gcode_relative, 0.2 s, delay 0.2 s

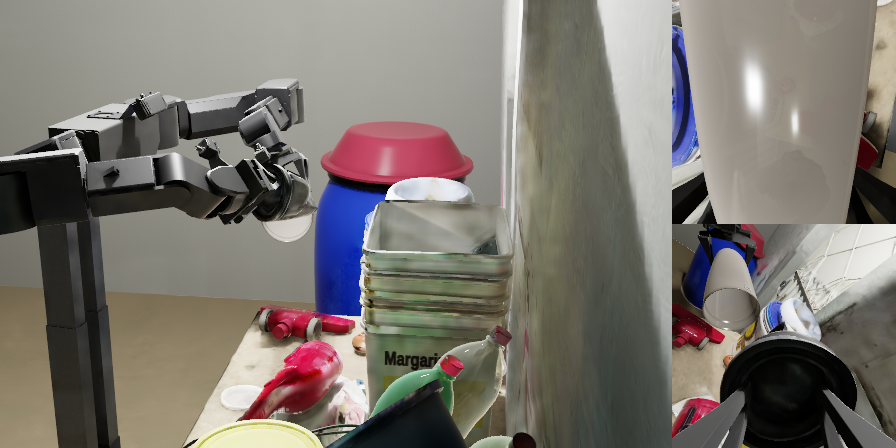R 428 -229 434, 27 94 -22, 72 -5 69, 51. L 356 132 315, 53 -25 -81, -84 -22 -49, 79. Camera 956 -1675 882, -25 91 -31, 96 27 0

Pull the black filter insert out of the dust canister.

T1 G91 G1 X-28.4 Y-36.7 Z-25.4 A3.1 B8.4 C1.5 S92.2
T2 G91 G1 X17.6 Y43.0 Z29.6 A1.6 B0.3 C2.3 S37.7
